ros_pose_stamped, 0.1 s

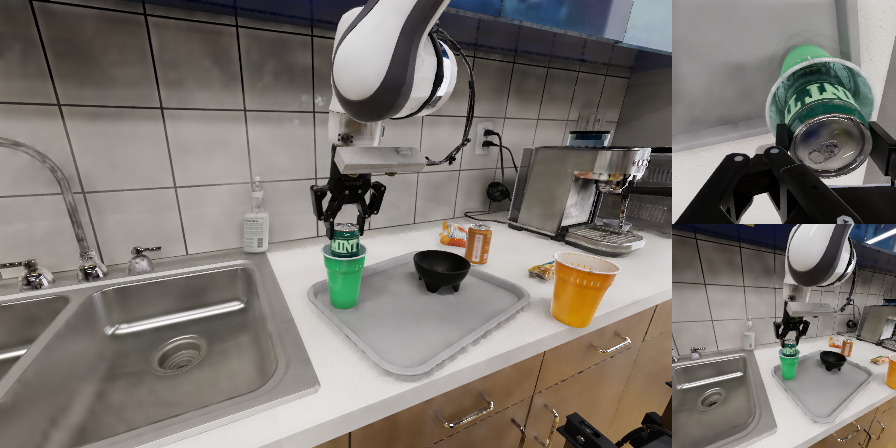R 563 213 156, 17 2 -98, -7 100 1, 58. Camera 83 388 332, 91 -30 -30, -31 -95 0
pose: {position: {x: 0.5629, y: 0.2130, z: 0.1565}, orientation: {x: -0.036, y: 0.996, z: 0.007, w: 0.087}}
gripper: {position: 0.0582}

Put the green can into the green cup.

pose: {position: {x: 0.5684, y: 0.2167, z: 0.1283}, orientation: {x: -0.034, y: 0.996, z: 0.004, w: 0.088}}
gripper: {position: 0.0398}
